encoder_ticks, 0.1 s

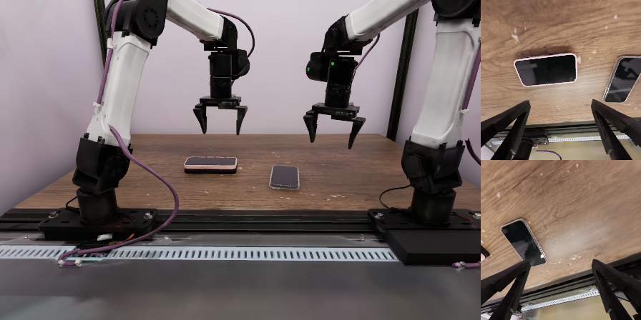R joints 26 87 64 -64 -1 54, 239 -185 113, 3 3 -100, -48 -87 -4, 88. L joints -34 112 97 -75 1 -26, 308 99 126, 0 1 -100, -13 -99 -1, 87. Camera -477 36 303, 95 1 -32, 1 -100 0
2339,3043,2779,1317,2034,2667,88,1666,3327,3148,1199,2055,1751,87

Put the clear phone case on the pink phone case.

2279,3003,2740,1285,2044,2659,88,1605,3368,3192,1185,2055,1683,88
